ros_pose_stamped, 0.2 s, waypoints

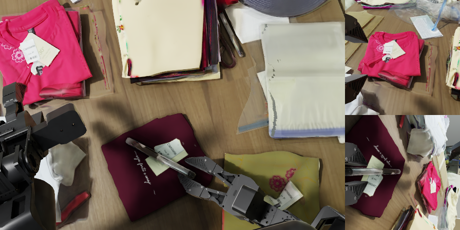R 222 -6 37, 60 61 -51, 72 -70 0, 29. L 429 270 165, 66 10 -74, -74 -11 -67, 59. Camera 190 39 860, 20 -5 -98, -27 -96 0
right_pose: {position: {x: 0.2222, y: -0.0059, z: 0.0372}, orientation: {x: -0.800, y: -0.338, z: -0.457, w: 0.191}}
right_gripper: {position: 0.0292}
left_pose: {position: {x: 0.4293, y: 0.2702, z: 0.1654}, orientation: {x: -0.706, y: 0.610, z: -0.235, w: 0.271}}
left_gripper: {position: 0.0593}

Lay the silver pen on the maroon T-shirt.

right_pose: {position: {x: 0.2354, y: -0.0185, z: 0.0696}, orientation: {x: -0.802, y: -0.339, z: -0.454, w: 0.190}}
right_gripper: {position: 0.0302}
left_pose: {position: {x: 0.4298, y: 0.2693, z: 0.1646}, orientation: {x: -0.706, y: 0.612, z: -0.232, w: 0.270}}
left_gripper: {position: 0.0601}
